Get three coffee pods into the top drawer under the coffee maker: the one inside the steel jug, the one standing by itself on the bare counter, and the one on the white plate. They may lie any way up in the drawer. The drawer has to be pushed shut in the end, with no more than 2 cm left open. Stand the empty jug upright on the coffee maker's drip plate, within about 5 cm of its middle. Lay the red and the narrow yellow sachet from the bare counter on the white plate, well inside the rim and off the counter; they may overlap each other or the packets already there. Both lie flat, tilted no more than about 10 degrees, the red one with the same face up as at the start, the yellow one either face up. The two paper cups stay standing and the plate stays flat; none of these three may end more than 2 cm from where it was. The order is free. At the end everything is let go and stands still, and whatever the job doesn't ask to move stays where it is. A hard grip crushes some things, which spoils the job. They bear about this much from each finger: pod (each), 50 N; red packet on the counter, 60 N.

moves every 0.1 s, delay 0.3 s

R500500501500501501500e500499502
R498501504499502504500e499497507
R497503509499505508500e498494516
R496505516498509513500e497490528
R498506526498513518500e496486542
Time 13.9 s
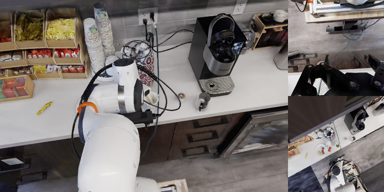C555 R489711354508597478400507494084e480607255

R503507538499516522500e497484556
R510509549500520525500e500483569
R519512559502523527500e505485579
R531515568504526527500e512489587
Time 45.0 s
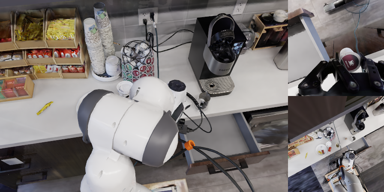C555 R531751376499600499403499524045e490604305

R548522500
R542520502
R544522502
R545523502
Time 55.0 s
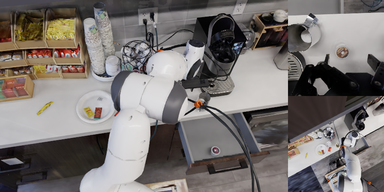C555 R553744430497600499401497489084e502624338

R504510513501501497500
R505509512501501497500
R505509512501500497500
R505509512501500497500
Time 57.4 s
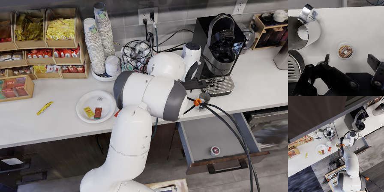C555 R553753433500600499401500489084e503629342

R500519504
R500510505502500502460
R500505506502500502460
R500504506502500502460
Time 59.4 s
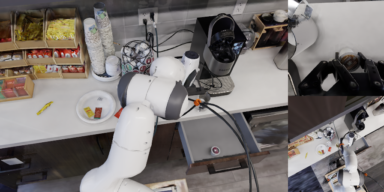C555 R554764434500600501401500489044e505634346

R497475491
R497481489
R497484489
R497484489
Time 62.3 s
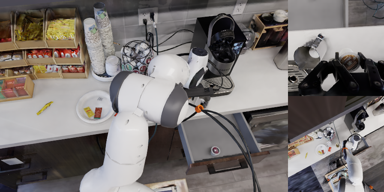C555 R559747417501600499400501491044e501620333

R507513464
R509518460
R506514469
R507516469
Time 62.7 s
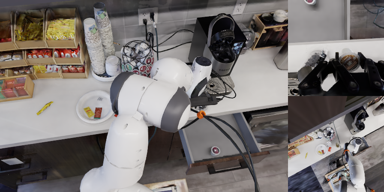C555 R562750407501600498400501491044e502618330

R508518471502499502490
R510523468502499502490
R508519475502499502490
R510523474502499502490
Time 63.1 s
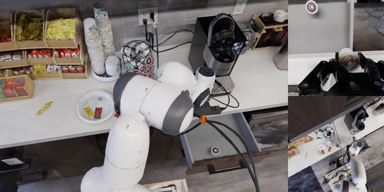C555 R565756397502600498401502490044e504618329

R511527474502499502490
R513532471
R510526477
R511528477
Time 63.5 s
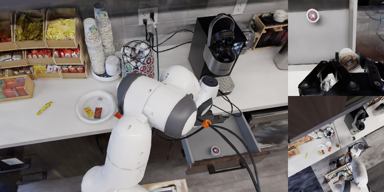C555 R568761388501600498401501490044e506618328

R511530477
R512534474502499502490
R509527481
R509530480
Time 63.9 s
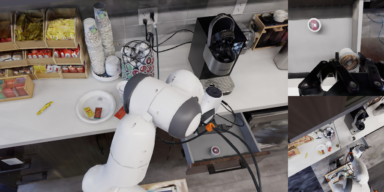C555 R572769380501600498401501490044e510621329

R510533481503499501490
R511537478503499501490
R508531483
R508535483
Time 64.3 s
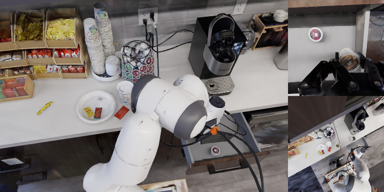C555 R576776372501600497401500490044e515624330

R508538485
R509543485
R508535490
R509539494
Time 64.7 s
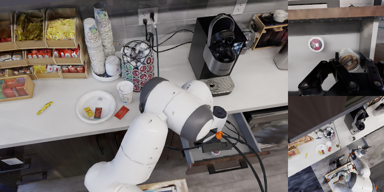C555 R578785366501600498401501490044e520629331

R508543498
R507544502
R505544504
R505533505
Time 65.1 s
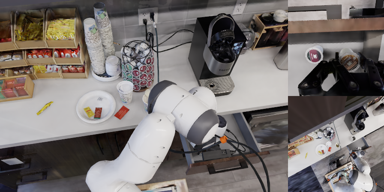C555 R580795361501600497401500489044e526635332

R505522506
R505512506
R505506506
R504504504
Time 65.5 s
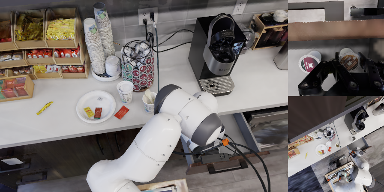C555 R580805360500600497401500489044e531642334

R501505501
R499504499500500501518
R498504499500500500518
R498504499499500500518
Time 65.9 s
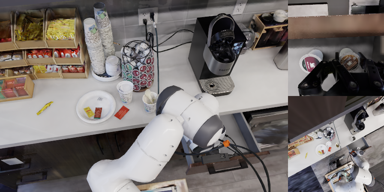C555 R581806361500600500401500489044e532644334

R498503499499500500512
hold
R501496501
R501495501
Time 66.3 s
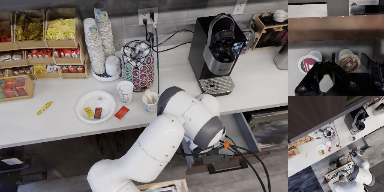C555 R581807361499600500401499489061e533645334

R501495501
R500495500
R499496499
R499496498
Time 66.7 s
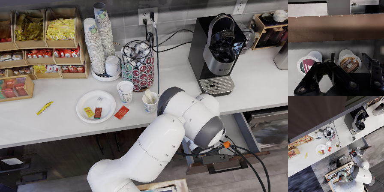C555 R581808361500600500401500489062e533646334

R499496498
R499478498
R498460498
R493439499500501501511
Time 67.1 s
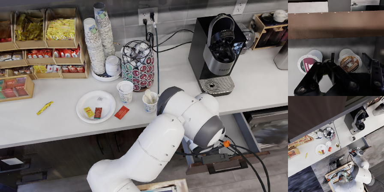C555 R581808362500600500401500489062e532646335

R485424500500501502511
R479420501500501503520
R475422500499501504511
R477446496499501504510
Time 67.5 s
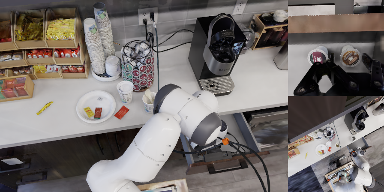C555 R584799363503600500401503488069e528640333

R481469493498500503500
R486489489498500503500
R491500488497500503500
R493503490497500502500
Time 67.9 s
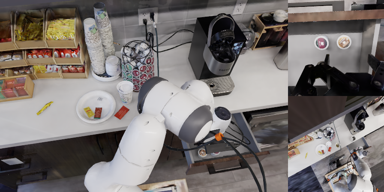C555 R581778366502600502401502489084e518625328

R495502493497500502500
R497501495
R498500498
hold
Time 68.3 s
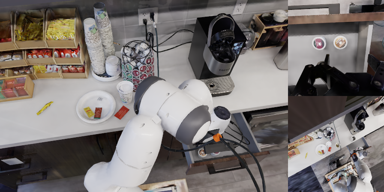C555 R578777364501600501401501490084e516623327

hold
hold
R501499501
R501499501
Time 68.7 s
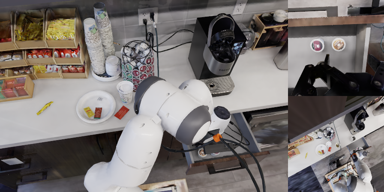C555 R578777363500600499401500490084e516623327

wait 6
Re501500499
R499500500500498500500e500500500
R497501500498496500500e500500500
R493501500497494501500e498500501
R490502501496493501500e497500502
R487502501494491500500e495499503
R485502501493489500500e494499504
R483502500491488499500e492499505
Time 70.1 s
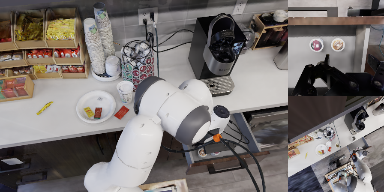C555 R577777362500600497401499486084e516623327

R482502497490486499500e491499506
R481501495489485498500e489498506
R481501493488484498500e488498506
R481500490487483497500e488497506
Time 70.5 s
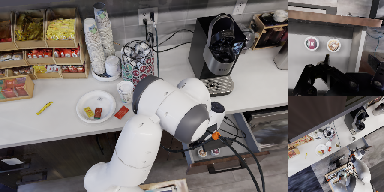C555 R573778363500599489403497475084e515622328

R482500488487481496500e487497506
R484498487486480495500e486497505
R486497486486479494500e485496505
R489494486485478492500e485496505
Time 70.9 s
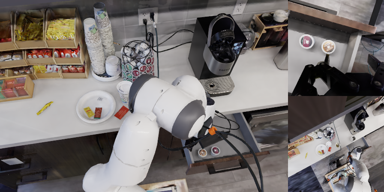C555 R569778361505597477409495459084e512622330

R493492487485477491500e484496504
R496490489486477489500e484495504
R500488492487476488500e483495504
R503486495487475487500e483495504
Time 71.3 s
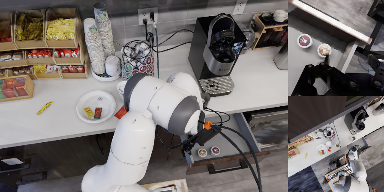C555 R567777357519591464420493441084e509622332

R505485499488474486500e483495503
R507483504489474486500e482495503
R508482510491473485500e482495503
R509480515493472485500e482495502
